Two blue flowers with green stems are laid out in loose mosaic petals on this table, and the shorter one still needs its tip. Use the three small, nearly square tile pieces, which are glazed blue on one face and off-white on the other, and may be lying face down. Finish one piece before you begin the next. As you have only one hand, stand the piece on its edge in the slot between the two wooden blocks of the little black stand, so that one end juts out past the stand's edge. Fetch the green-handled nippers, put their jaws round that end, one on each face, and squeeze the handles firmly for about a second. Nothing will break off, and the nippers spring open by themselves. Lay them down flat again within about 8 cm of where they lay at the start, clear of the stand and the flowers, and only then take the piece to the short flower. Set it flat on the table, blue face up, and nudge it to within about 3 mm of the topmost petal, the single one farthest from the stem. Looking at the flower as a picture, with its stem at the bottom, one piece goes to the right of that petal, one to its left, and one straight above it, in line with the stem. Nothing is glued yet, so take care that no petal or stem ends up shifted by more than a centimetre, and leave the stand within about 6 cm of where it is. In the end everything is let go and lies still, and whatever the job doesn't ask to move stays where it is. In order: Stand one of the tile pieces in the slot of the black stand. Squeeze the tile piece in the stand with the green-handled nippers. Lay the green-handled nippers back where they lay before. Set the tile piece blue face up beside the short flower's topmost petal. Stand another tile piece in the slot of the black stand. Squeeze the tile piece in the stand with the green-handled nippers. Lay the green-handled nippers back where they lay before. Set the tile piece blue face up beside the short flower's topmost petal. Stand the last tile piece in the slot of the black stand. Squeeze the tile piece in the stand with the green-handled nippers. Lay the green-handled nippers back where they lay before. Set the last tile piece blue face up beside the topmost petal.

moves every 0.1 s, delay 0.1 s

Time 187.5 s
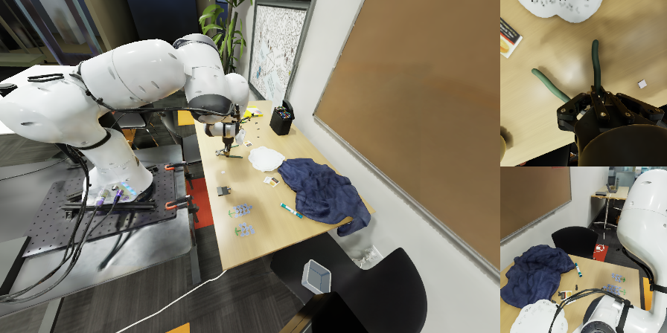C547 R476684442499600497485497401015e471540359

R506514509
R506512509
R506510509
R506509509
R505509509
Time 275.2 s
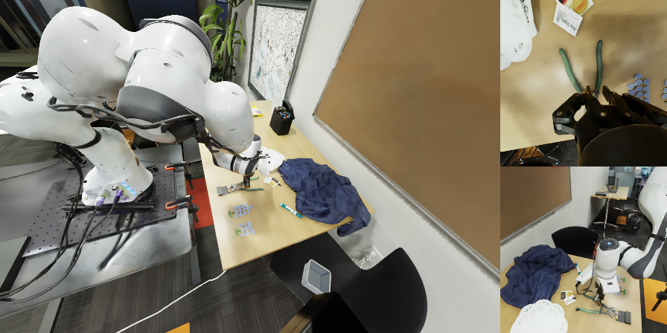C547 R509681379500600502507502400036e467528320

R507502489497507500500
R505502490497506501500
R503502492497505501500
R502501493497504501500
R502501493497504501500
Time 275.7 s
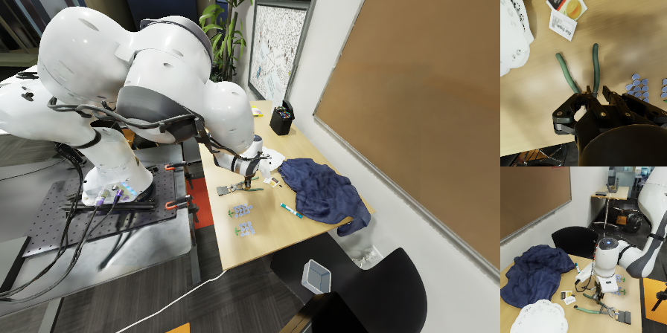C547 R510682378500600502504502400036e467528320

R502501493497504501500
R502501495498503500500
R502500498
R501500499
hold
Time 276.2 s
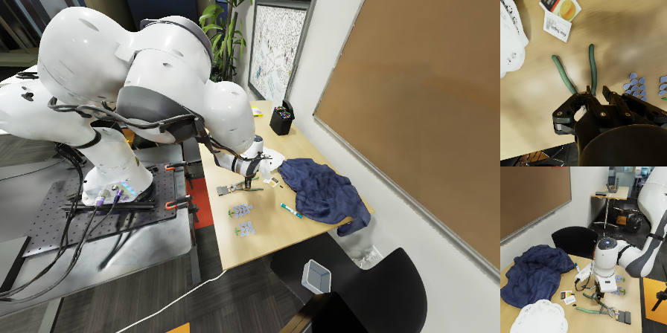C547 R511682376500600500500500400036e467528320

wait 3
R499505502
R499509503
R499509503
R500510502
R501511501
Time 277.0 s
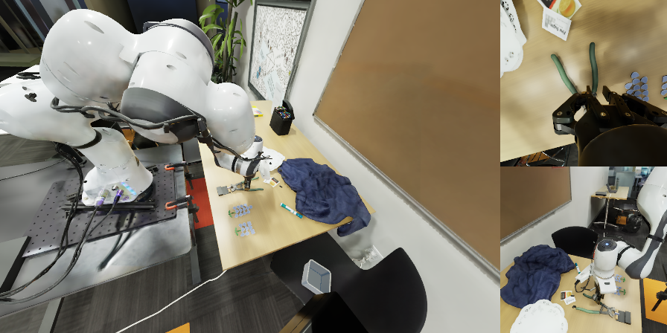C547 R510684377499600499500499400036e467529321

R502510500
R503511500
R503511501
R503511501
R502508502
